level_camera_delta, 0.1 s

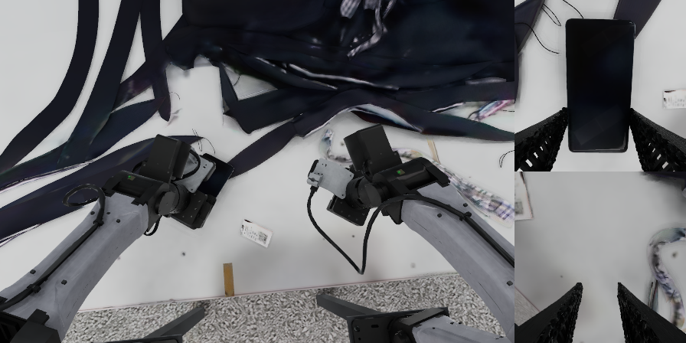R 175 681 148, -17 98 12, 44 -3 90, 47. L -139 707 151, 14 97 18, 88 -4 -48, 82. Camera 750, 0 96 29, 100 -1 0

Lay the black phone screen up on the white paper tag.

R529500493496492502501 L505479499513479499459
